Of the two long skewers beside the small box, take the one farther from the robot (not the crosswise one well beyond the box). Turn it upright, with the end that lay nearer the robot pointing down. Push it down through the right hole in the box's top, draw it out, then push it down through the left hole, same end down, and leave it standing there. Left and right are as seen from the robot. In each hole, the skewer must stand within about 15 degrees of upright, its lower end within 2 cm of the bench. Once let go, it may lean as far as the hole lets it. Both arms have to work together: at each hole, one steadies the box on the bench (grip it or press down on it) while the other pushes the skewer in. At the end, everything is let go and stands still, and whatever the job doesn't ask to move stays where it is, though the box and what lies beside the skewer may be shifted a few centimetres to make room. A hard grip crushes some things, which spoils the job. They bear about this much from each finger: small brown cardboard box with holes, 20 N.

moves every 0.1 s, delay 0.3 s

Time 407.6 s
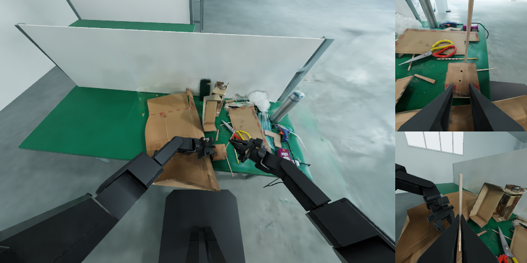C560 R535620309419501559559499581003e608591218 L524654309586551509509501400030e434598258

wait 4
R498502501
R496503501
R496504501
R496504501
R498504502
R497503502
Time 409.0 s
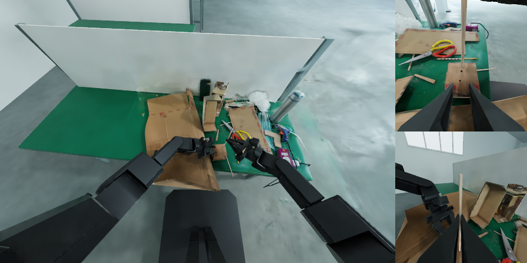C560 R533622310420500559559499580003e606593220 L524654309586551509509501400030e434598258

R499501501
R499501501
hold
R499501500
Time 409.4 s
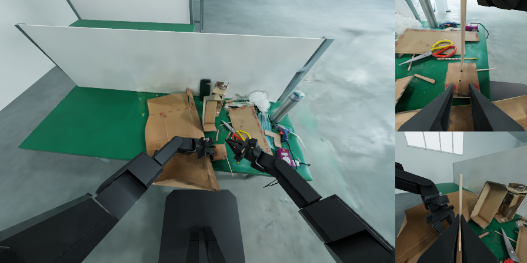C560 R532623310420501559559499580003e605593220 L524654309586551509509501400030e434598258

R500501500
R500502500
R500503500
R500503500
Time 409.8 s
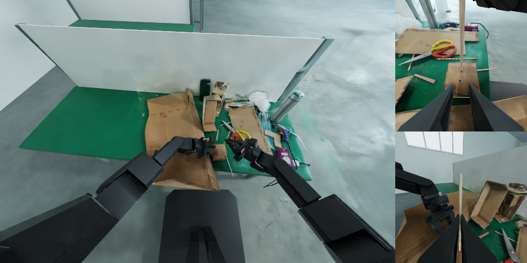C560 R531623311420501559559499580003e605594220 L524654309586551509509501400030e434598258

R500503500
R500503500
R500504500
R500505500
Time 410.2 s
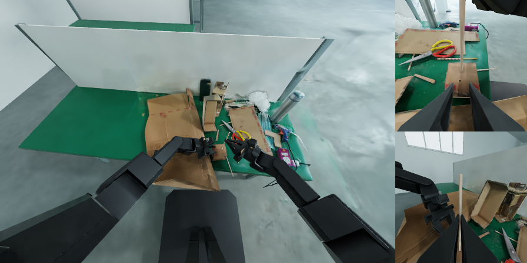C560 R531624311420500559559499580003e605594221 L524654309586551509509501400030e434598258

R500507500
R500507500
R500508500
R500508500
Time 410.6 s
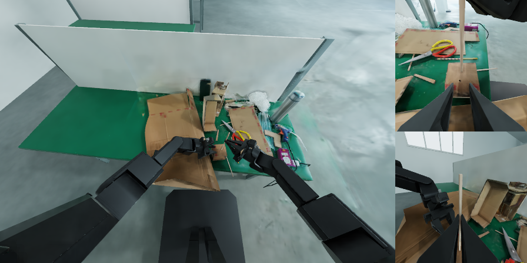C560 R532626311420500559559499580003e605594221 L524654309586551509509501400030e434598258

R500507500
R500507500
R500508500
R500507500
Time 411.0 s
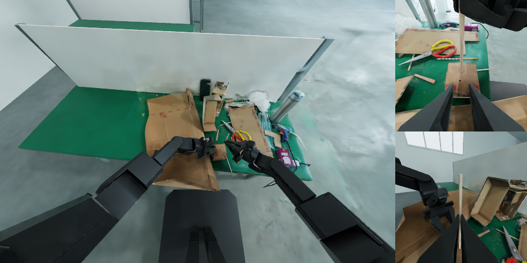C560 R532628311420500559559499580003e604594222 L524654309586551509509501400030e434598258

R500508500
R500508500
R500508500
R500507500
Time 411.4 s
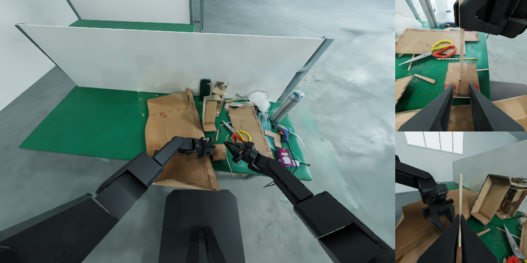C560 R532631311420500559559499580003e603595223 L524654309586551509509501400030e434598258

R500508500
R500507500
R500508500
R500508499
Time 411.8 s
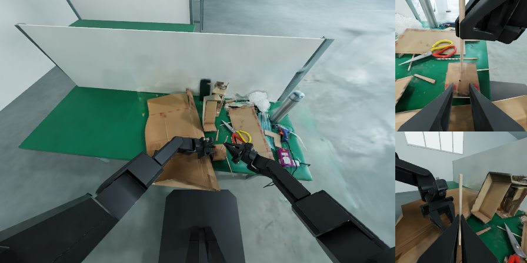C560 R531633311420500559559499580003e602595224 L524654309586551509509501400030e434598258

R500507500
R500507500
R500508500
R500508500
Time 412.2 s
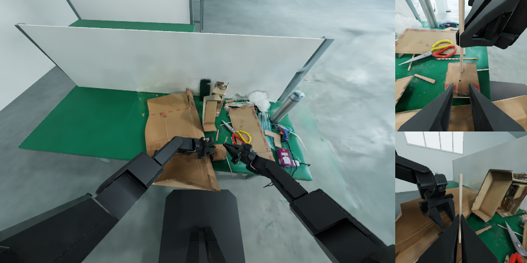C560 R531636311420500559559499580003e602596225 L524654309586551509509501400030e434598258

R500507500
R500508499
R500507500
R500505500
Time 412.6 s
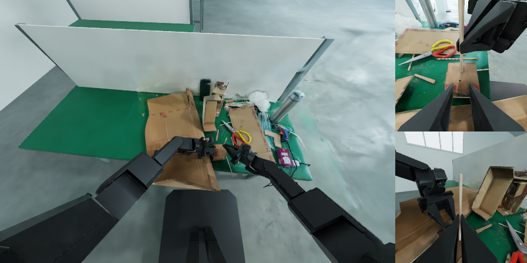C560 R531639311420500559559499580003e601596226 L524654309586551509509501400030e434598258

hold
hold
hold
hold
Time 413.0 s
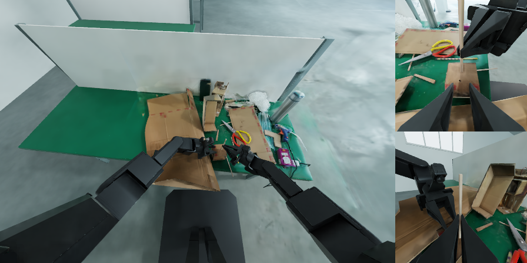C560 R532641311420501560560499580003e600596227 L524654309586551509509501400030e434598258

R501498499
R501495499
R502488498
R504482497
R504474496
R506473493
R508473492
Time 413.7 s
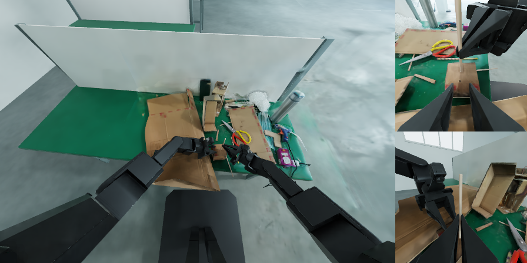C560 R531639312420502560560499580003e601596226 L524654310586551509509501400030e434598258

R508474492
R508475492
R507476492
R506481491
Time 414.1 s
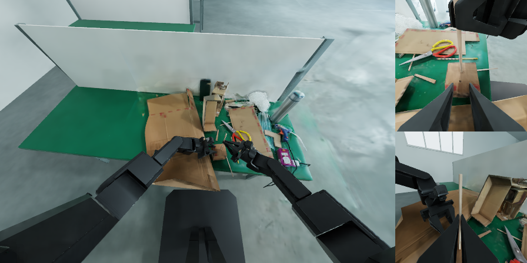C560 R530629312420500559559499580003e603595223 L524654310586551509509501400030e434598258

R504485491
R503494493
R502499495
R503503496
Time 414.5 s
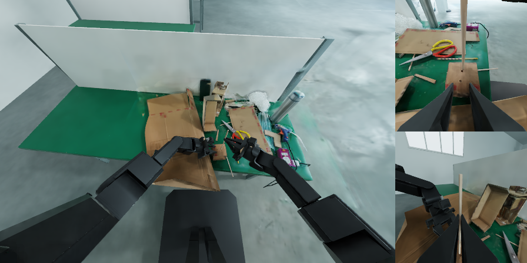C560 R530620310419499559559499581003e605594220 L524654310586551509509501400030e434598258

R501504497
R500506498
R499506499
R498506499
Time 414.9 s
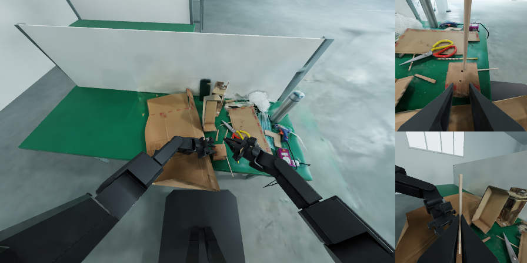C560 R529619310419499559559499581003e605594220 L524654310586551509509501400030e434598258

R497505499
R498504499
R499503499
hold
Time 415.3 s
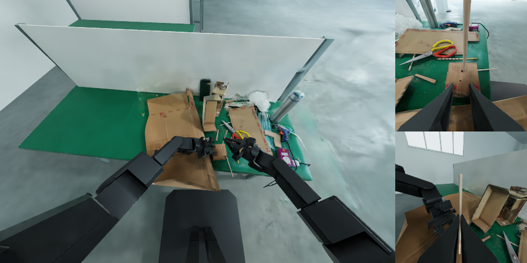C560 R528620310419500559559499581003e604594220 L524654310586551509510501400030e434598258

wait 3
L500501500
L500502500
L499504500
L498505500
L498505499
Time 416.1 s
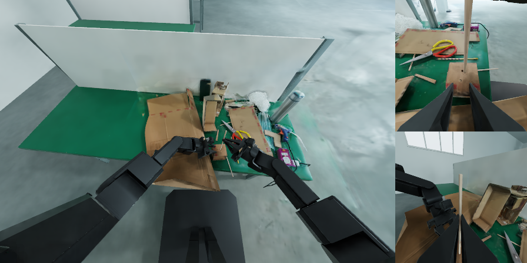C560 R528621310420500559559499580003e604594220 L524654310586551509510501400030e434598258

L498504500
L498504500
L499504500
L498504500
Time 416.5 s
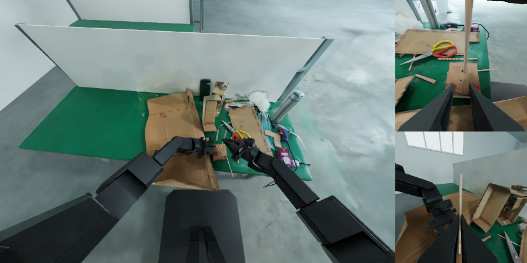C560 R528621310420500559559499580003e604594220 L524654310586550509510501401030e434598258

L498504500
L499504499
L499504499
L498504499
R499501501 L498504499
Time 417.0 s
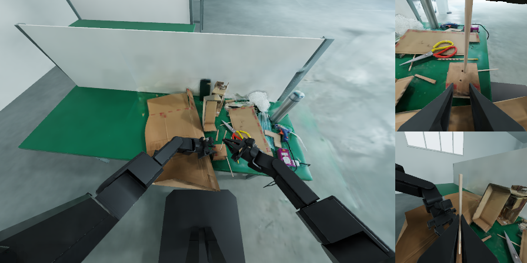C560 R528621310420500559559499580003e604594220 L524654310586550509510501401030e434598258

R497502502 L498503500
R496503502 L499503500
R496502503 L499503500
R497501505 L499503499
R497499506 L498503499
R498498506 L498503500
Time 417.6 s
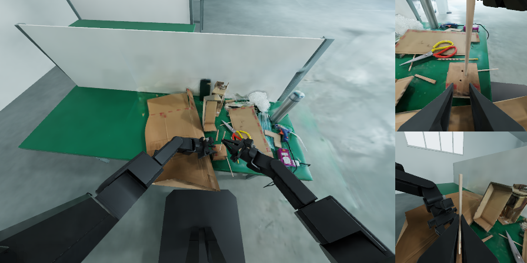C560 R527623310420501559559500580003e603595220 L524654310586550509510501400030e434598258

R498499505 L499503500
R498499505 L499503500
R498498505 L498503499
R498498504 L498503500
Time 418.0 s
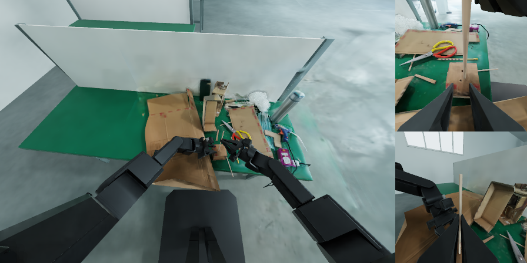C560 R526623310420501559559500580003e602595221 L524654310586550509510501400030e434598258

R499498504 L499503500
R499498504 L499503500
R500498505 L498503499
R500498504 L498503499
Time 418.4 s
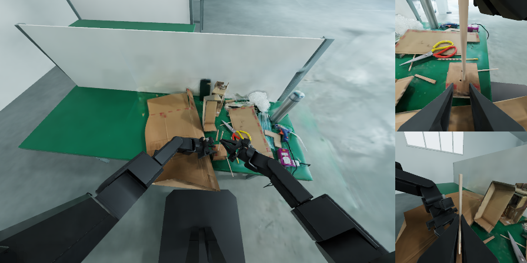C560 R525624310420501559559500580003e601596221 L524654310586550509510501400030e434598258

R500498504 L499503500
R500499504 L499503500
R500500503 L499503500
R500502502 L498503499
R500504500 L498503500
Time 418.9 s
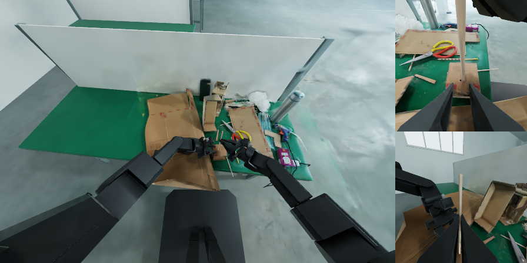C560 R525624311420501559559500580003e601596221 L524654310586550509510501400030e434598258

R500504501 L498503500
R500505501 L499503500
R500507501 L499503499
R500509500 L499503500
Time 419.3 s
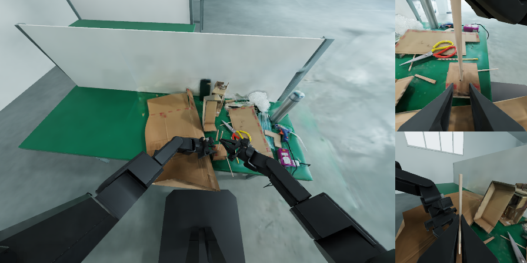C560 R525624311420500559559499580003e601596222 L524654310586550509510501400030e434598258

R500511500 L498503500
R500511499 L498503500
R500509500 L498503500
R500508500 L499503500
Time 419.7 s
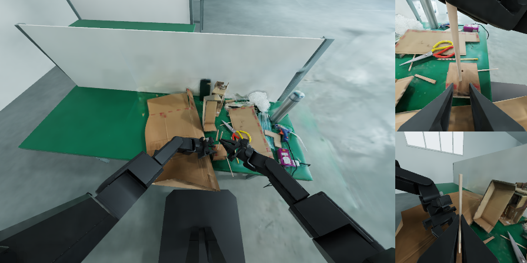C560 R525626312420500560560499580003e601596223 L524654310586550509510501400030e434598258

R500509500 L499503500
R500508500 L498503500
R500508500 L498503500
R500508499 L498503500
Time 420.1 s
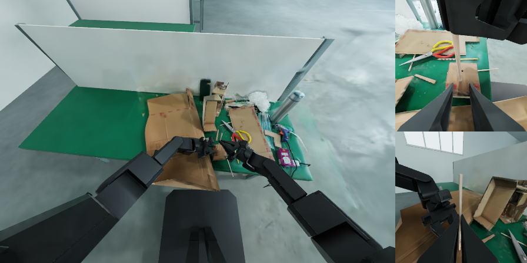C560 R525629312420500560560499580003e600597223 L524654310586550509510501400030e434598258

R500508500 L499503500
R500509500 L499503500
R500509500 L498503500
R500508500 L498503500
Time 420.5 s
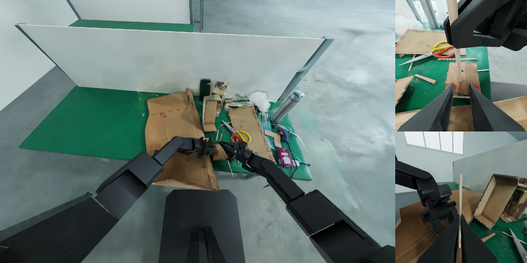C560 R525632312420500560560499580003e599597224 L524654310586550509510501400030e434598258

R500508500 L498503500
R500508500 L499503500
R500508500 L499503500
R500509499 L498503500
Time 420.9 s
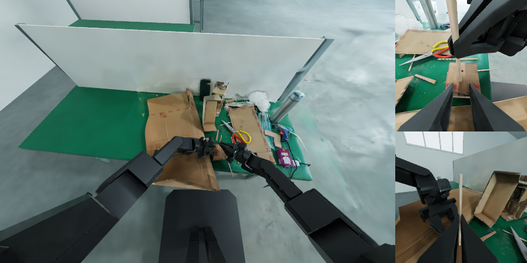C560 R525635312420500560560499580003e599597225 L524654310586550509510501400030e434598258

R500509499 L498503500
R500509500 L498503500
R500508500 L499503500
R500509500 L499503500
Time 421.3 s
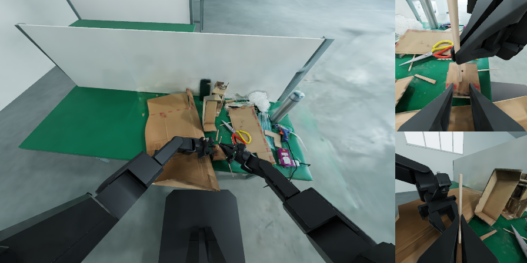C560 R526637312420500560560499580003e598597226 L524654310586550509510501400030e434598258

R500508500 L498503500
R500506500 L498503500
R500502500 L498503500
L499503500
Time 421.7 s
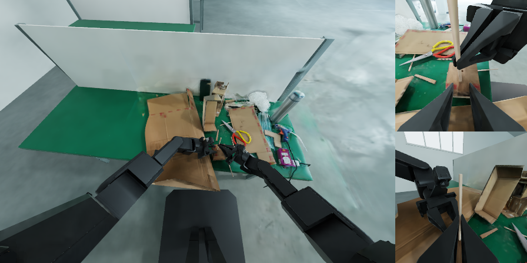C560 R526640312420500560560499580003e597598227 L524654310586550509509501400030e434598258

L499503500
L498503500
L498503500
L499503500
L499503500
R500500500500500500537 L498503500
R500500500500500500537 L498503500
R501500500500500500528 L499503500
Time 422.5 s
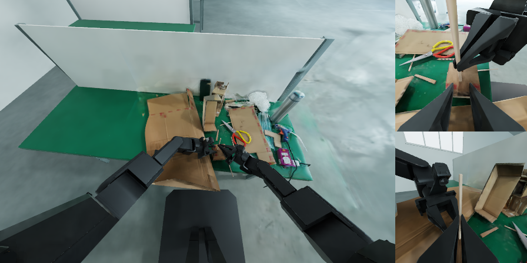C560 R526641312420500560560499580003e597598227 L524654310586550509509501400030e434598258

R501500500500500500508 L499503500
L498503500
L498503500
L498503500
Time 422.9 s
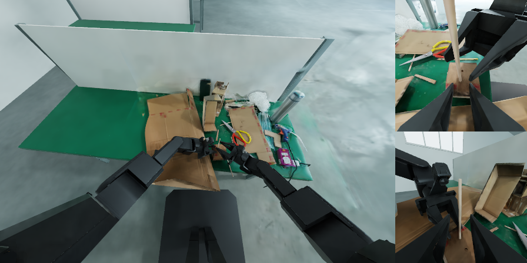C560 R526641312420500560560499580039e597598227 L524654310586550509509501400030e434598258

R502500499 L499503500
R504500497 L499503500
R510499493 L498501500
R514500489 L497499500
R523497484 L496493499
R529499477 L496486499
R534495474 L489480498500499497500
R536490475 L482475499501499496500
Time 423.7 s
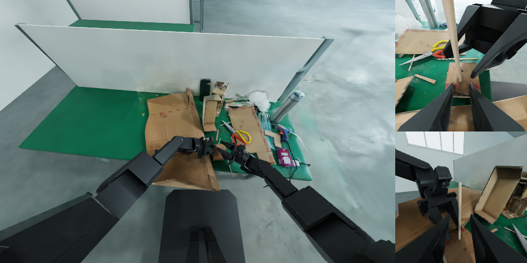C560 R527639311419499559559499581039e599597226 L524654310585551508509502400030e434598258

R524492483 L486479504503499497500
R520493485 L484478504503499497500
R517492487 L482477500502500497500
R520493484 L477478501502499497500
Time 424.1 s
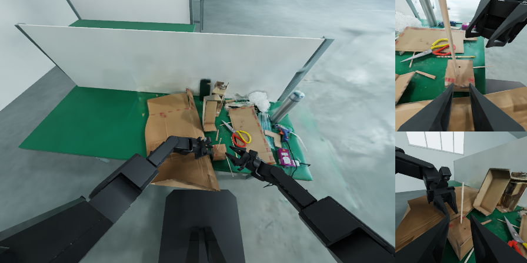C560 R537637303419500559559499581039e607593220 L519651308585553508509500400030e430598255

R518497488 L479482502
R511498492 L487482501501499497500
R508498494 L491483500501500497500
R508499493 L491486501502500497500
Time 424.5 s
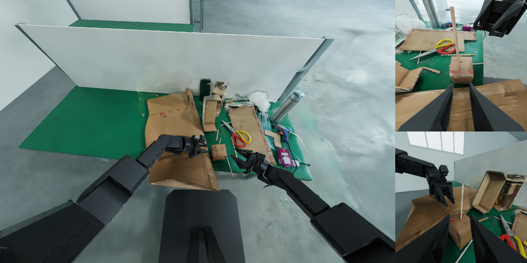C560 R542634299419500559559499581039e611589216 L512647308585553508509500400030e424596253

R509500493 L491487501502499497500
R509500494 L492488501
R508500495 L494487500
R507501495 L494486501
